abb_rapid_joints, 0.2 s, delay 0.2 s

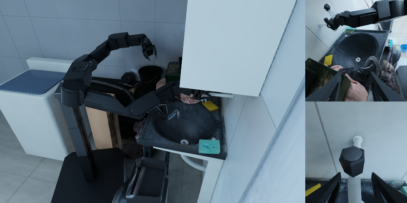R joints -75 11 49 -47 -41 -43 30, 780 -239 243, 93 -32 -20, -33 -94 -3, 51. L joints 109 -51 -98 75 82 -59 -16, 497 171 325, 23 -88 -42, -95 -10 -31, 49. Camera 316 -1114 826, 11 82 -56, 99 -14 0
T_ROB_R: MoveAbsJ [-75.2,11.4,49.1,-46.6,-40.7,-42.8,30.3], vmax, fine, tool0;
T_ROB_R: g_MoveTo 50.6;
T_ROB_L: MoveAbsJ [109.4,-51.0,-97.5,75.3,82.1,-59.3,-15.8], vmax, fine, tool0;
T_ROB_L: g_MoveTo 49.5;

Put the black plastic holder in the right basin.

T_ROB_R: MoveAbsJ [-75.1,11.8,49.4,-47.4,-40.4,-42.9,30.5], vmax, fine, tool0;
T_ROB_R: g_MoveTo 51.6;
T_ROB_L: g_MoveTo 50.1;
